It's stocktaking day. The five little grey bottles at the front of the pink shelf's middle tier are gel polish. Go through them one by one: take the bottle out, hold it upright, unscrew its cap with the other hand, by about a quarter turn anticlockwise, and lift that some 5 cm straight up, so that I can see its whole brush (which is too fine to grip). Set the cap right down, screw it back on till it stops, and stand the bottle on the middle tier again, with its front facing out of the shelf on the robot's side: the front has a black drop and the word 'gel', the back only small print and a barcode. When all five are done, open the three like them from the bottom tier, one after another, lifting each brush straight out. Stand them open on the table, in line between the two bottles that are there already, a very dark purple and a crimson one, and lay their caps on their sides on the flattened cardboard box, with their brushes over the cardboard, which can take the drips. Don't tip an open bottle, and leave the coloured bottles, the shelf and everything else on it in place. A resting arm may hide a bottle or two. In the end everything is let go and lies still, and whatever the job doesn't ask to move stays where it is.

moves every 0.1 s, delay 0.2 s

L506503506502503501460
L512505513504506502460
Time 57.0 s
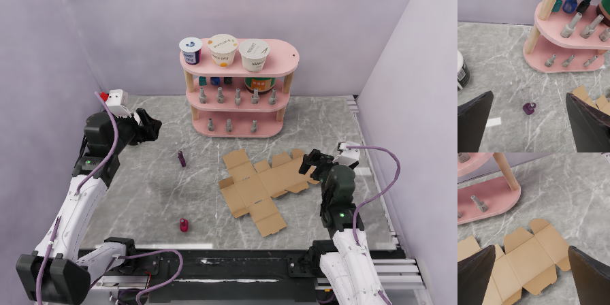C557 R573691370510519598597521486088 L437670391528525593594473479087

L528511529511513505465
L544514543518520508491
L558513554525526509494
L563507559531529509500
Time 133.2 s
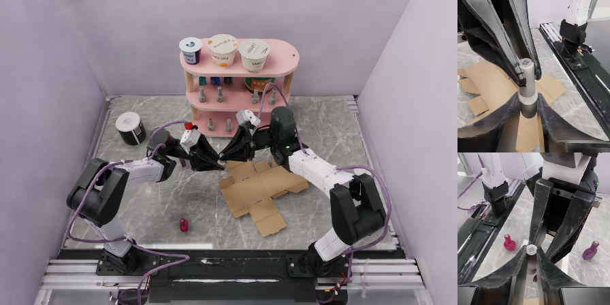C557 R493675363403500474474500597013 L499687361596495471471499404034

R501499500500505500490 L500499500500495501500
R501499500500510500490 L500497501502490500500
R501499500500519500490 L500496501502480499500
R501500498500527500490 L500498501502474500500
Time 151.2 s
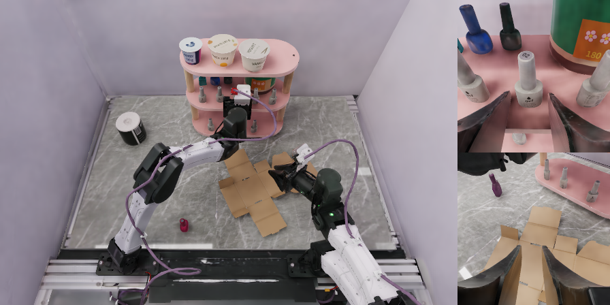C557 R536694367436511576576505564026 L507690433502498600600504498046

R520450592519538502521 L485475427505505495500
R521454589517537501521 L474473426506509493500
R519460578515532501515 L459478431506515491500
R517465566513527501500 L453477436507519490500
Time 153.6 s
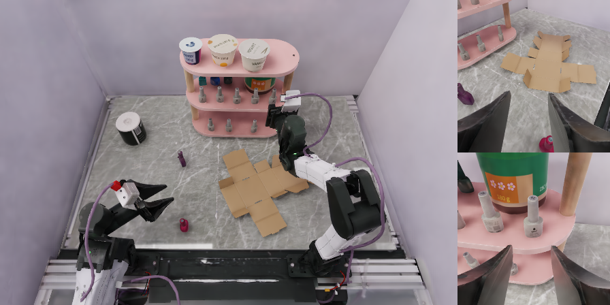C557 R543682419490496599599497510047 L457686340582494556556499417046

L500498503
L500497502
L499497501
L499499501
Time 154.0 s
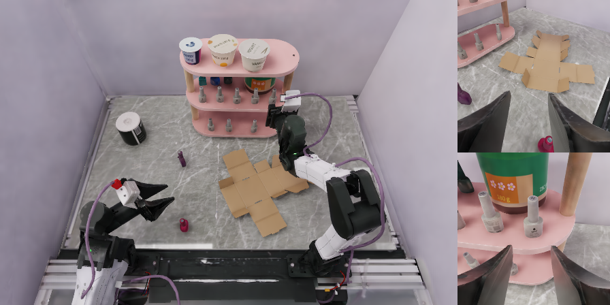C557 R543682419490496599599497510047 L457687341583494556556498417046

hold
hold
hold
R500501503
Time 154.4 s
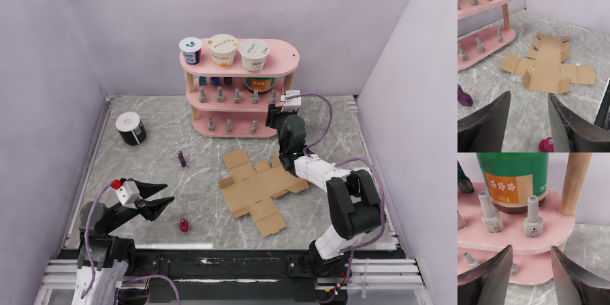C557 R543682419490496599599497510047 L457686341583493556556499417046

R500501507
R499503517
R498508527500500501500
R497521534
R497529536
R500525528
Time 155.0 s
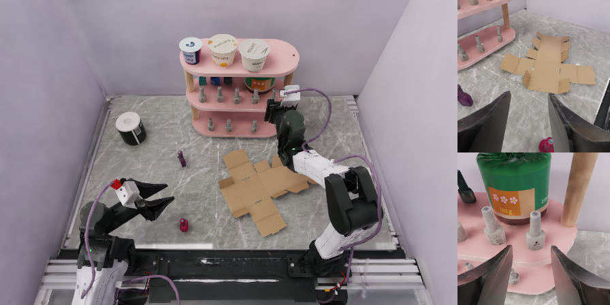C557 R542679422490494599599498510047 L457686341583493556556499417046

R501515522
R501504512
R501498508503500502500
R502499505503500502500
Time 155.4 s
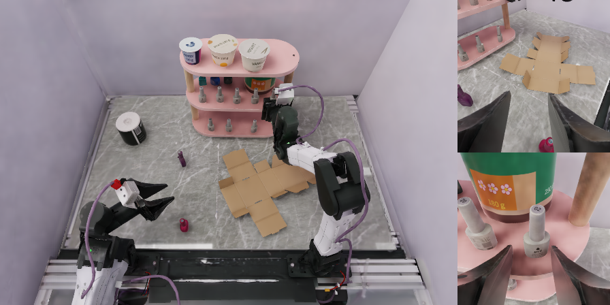C557 R541688431490499599599497510047 L457686341583493556556499417046

R502501504
R502503504
R503504504
R502505503
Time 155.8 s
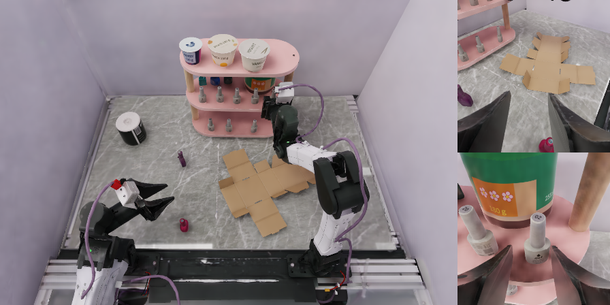C557 R541687432490497599599497510047 L457686341583493556556499417046

R502504502
hold
hold
hold
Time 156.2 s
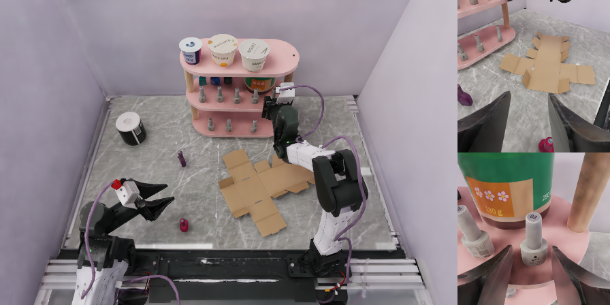C557 R541688433490496599600498510047 L457686341583494556556498417046

R500502499
R500502499
R500503499
R501502500499500499460
R502502500499500499460
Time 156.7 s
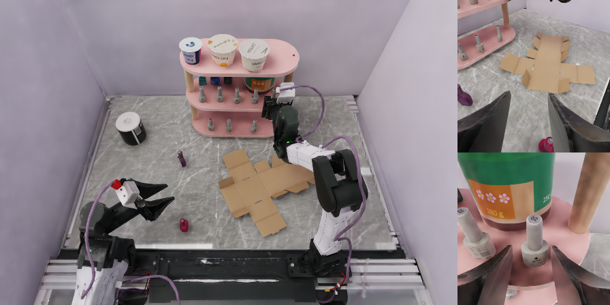C557 R541687433490495599599498510047 L457686341583494556556498417046

R503502500499500499466
R503502500499500499474
R502496500499500499474
R501490500499500499474
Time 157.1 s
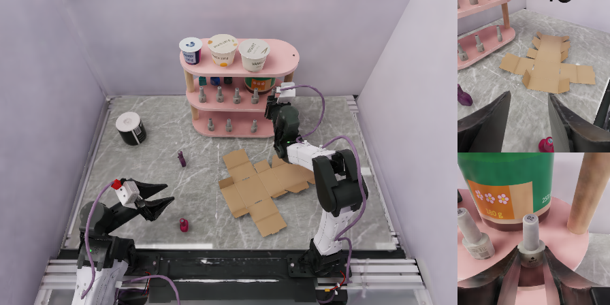C557 R542687433490495599599498510027 L457686341583494556556498417046

R501484497
R501477496
R503476479
R504474464
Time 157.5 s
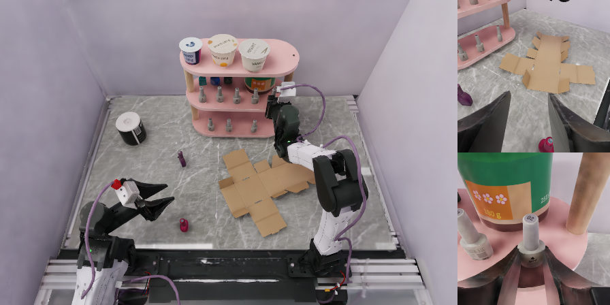C557 R542687433490496599599498510027 L457686341583494556556498417046

R500474444501495500490
R495480432501490500490
R477490430500476500490 L501499501
R459499432499463500490 L502498502500502500500
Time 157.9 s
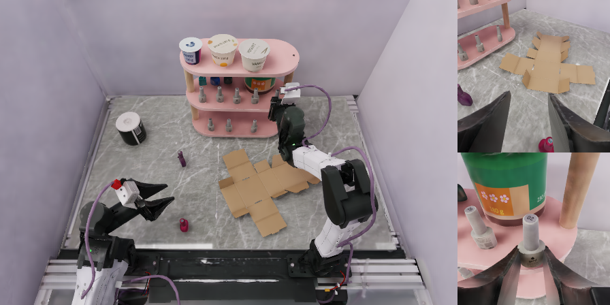C557 R544682424489496599599498511027 L457686341583494556556498417046

R444508435498451499490 L511491514500510500480
R438515434497445498490 L521483524501520500480
R436516432497442498490 L536471539502534500485
R438514429498441498490 L545454544508543498500
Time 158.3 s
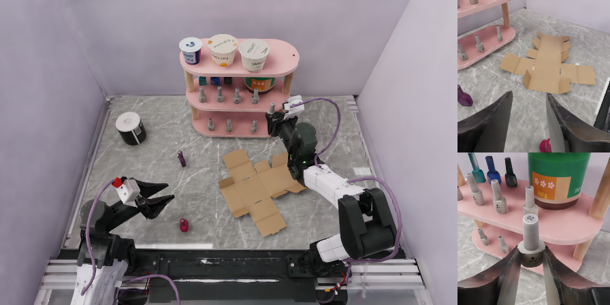C557 R534679407459494591591499541028 L458687343584495554554496416034

R438509426500440499490 L550432544517549495500
R439507424501439500490 L551424538523552492500
R440509423501439500490 L546433520524545493500
R441512424500439499490 L540450505520538495500
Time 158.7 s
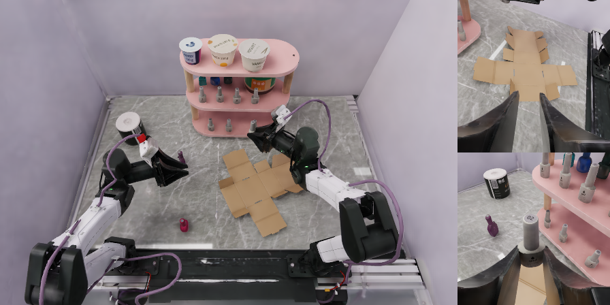C557 R517683391418496557557500582028 L471685362597500523522480404026

R446506429501444500490 L536469490514528498500
R455497438504450501490 L532482484510520499500
R472493456504466502490 L522489484506512500500
R484493471504478501490 L516491490505507500500
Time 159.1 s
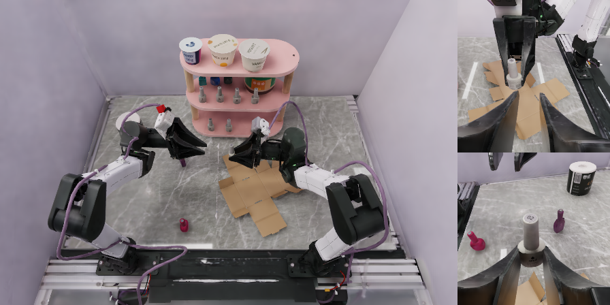C557 R499688372400497505505504600028 L485672367599492487486494401026

R494494483502488501490 L508494498503504500500
R496494491502494501490 L505496501
R496496495500497500490 L504495501
R496498497 L504495501
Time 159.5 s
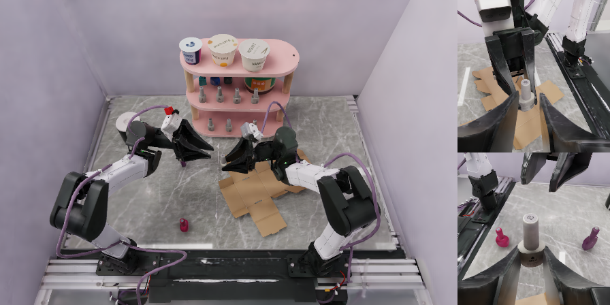C557 R494687364402495482482500598028 L489671364598493479479497402026

R496499498 L504495501
R496499498 L504495501
R496499498 L503496501
R497500499 L502498500
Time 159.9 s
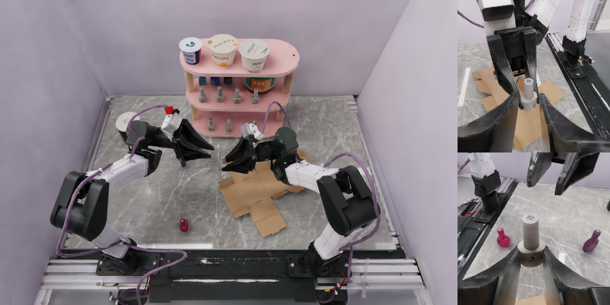C557 R494686363402495480480499598028 L489671364597493479479498402026

hold
hold
hold
hold
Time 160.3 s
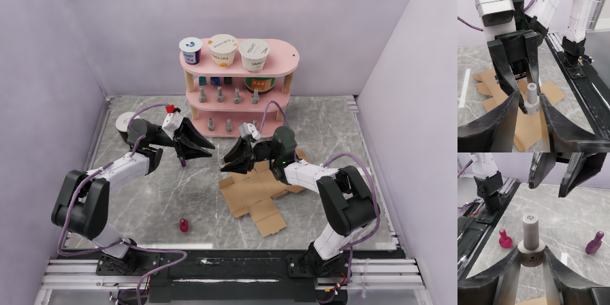C557 R493686363402495479479500598028 L490670364597493477477499403026

hold
R500498501
hold
L502500499
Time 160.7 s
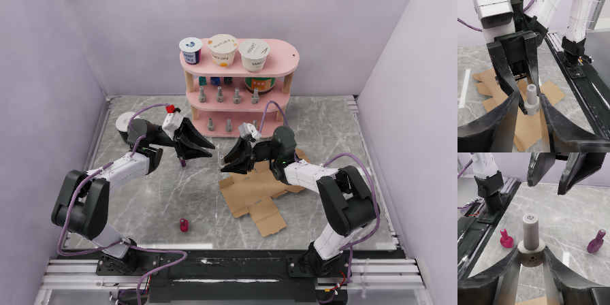C557 R493687362402496479479502598028 L490670364597493477477499403026

L504500497
L510500495
L514499495
L518500495500498500500
L518500497502496500500
L514505499503496502500
